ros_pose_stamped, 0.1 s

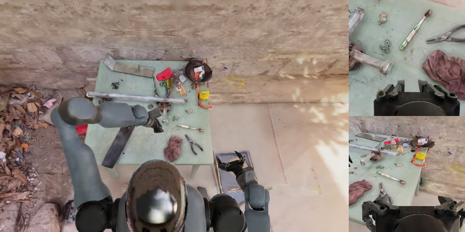R 305 -328 189, 79 22 -57, 27 -96 1, 103. L 493 19 89, 14 -36 -92, -94 -35 -1, 29. Camera -24 -28 1287, 45 -2 -89, -1 -100 2
right_pose: {position: {x: 0.3047, y: -0.3278, z: 0.1892}, orientation: {x: -0.878, y: -0.123, z: -0.459, w: 0.059}}
right_gripper: {position: 0.1032}
left_pose: {position: {x: 0.4925, y: 0.0188, z: 0.0892}, orientation: {x: 0.804, y: -0.562, z: 0.164, w: 0.108}}
left_gripper: {position: 0.0290}

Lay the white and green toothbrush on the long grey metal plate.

left_pose: {position: {x: 0.5105, y: -0.0455, z: 0.0887}, orientation: {x: 0.739, y: -0.638, z: 0.176, w: 0.127}}
left_gripper: {position: 0.0296}
